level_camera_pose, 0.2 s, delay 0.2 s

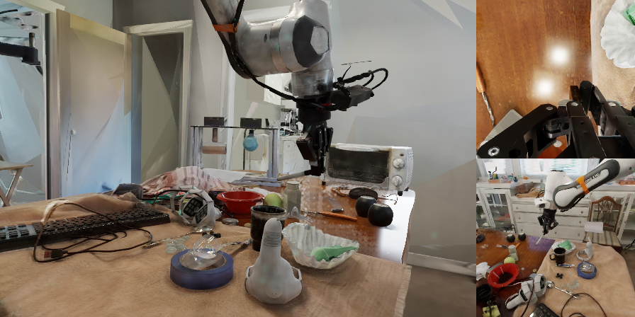R 184 86 696, 16 97 17, -62 24 -75, 11. Camera 262, 0 10 100, 100 -4 0
R546521424516597517438524425011

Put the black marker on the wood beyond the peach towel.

R549531432496595531417514446000
